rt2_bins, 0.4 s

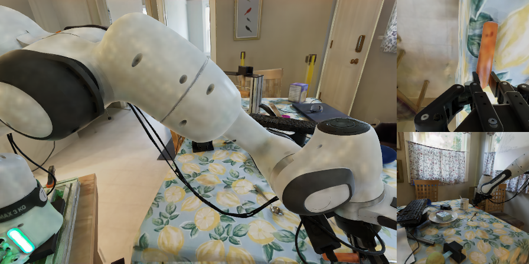R 709 -420 23, 29 -18 -94, 51 86 -1, 21. Camera 289 -526 482, 35 83 -43, 91 -41 -6

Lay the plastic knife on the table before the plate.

0 128 128 128 127 127 128 139
